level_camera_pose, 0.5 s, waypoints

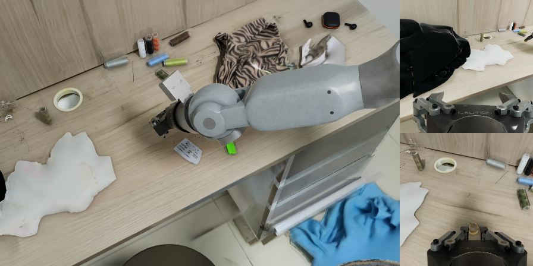R -106 925 569, -45 79 42, 69 0 73, 18. L -398 773 23, -6 59 81, 100 -2 9, 101. Camera 977, 0 87 50, 100 0 0
R474731392455579542569500573018 L400693256494559581600498509101

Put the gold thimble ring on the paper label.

R489731382455579542568500573013
